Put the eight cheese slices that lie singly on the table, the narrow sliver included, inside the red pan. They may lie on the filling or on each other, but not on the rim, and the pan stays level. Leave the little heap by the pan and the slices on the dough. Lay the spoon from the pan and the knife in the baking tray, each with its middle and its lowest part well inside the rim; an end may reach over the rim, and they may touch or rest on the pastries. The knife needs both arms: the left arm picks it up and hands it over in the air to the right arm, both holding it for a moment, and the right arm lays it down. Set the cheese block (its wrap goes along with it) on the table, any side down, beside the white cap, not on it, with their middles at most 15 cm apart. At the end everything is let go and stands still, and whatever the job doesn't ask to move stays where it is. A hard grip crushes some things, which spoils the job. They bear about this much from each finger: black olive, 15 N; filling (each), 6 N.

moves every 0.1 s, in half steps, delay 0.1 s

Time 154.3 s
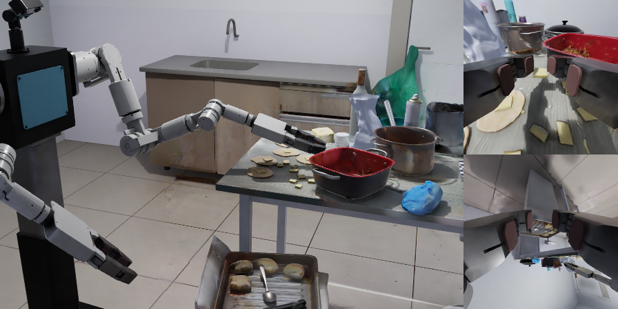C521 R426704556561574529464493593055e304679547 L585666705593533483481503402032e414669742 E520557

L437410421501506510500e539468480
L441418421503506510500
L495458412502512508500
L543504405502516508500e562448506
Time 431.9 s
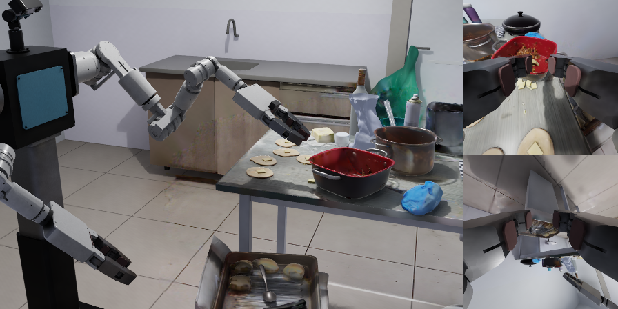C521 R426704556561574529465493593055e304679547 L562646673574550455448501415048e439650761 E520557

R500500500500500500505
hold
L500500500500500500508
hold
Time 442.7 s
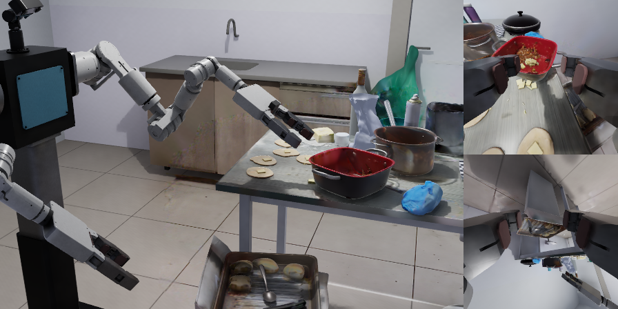C521 R426704556561574529465493593101e304679547 L562646673574550455448501415102e439650761 E520557

hold
hold
hold
hold
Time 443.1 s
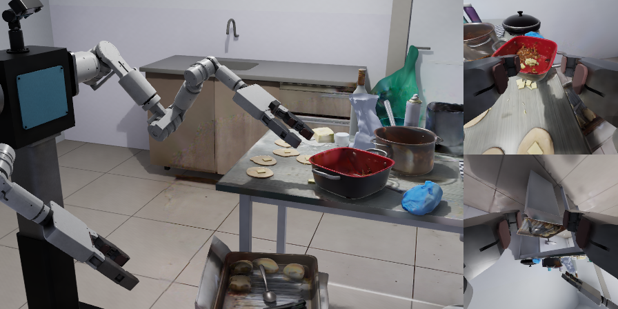C521 R426704556561574529465493593101e304679547 L562646673574550455448501415102e439650761 E520557

hold
hold
hold
hold
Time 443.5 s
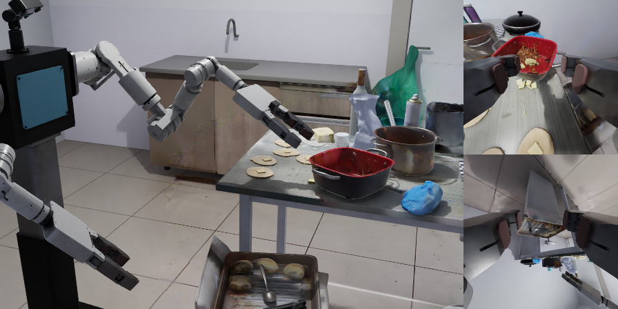C521 R426704556561574529465493593101e304679547 L562646673574550455448501415102e439650761 E520557

done
